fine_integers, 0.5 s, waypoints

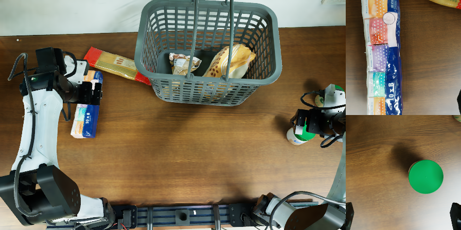R 248 -385 192, 35 -2 -94, -18 -98 -4, 101. L 374 313 179, 37 -4 -93, -6 -100 2, 111. Camera 23 24 894, 36 0 -93, -2 -100 -1
24809,-38468,19191,-30667,2968,-5542,10103,37380,31278,17879,30572,-847,5893,11129

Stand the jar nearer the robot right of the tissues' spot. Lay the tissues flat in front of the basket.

23563,-41956,14292,-31162,3299,-3936,10984,37468,34937,12550,30990,-784,3992,11912
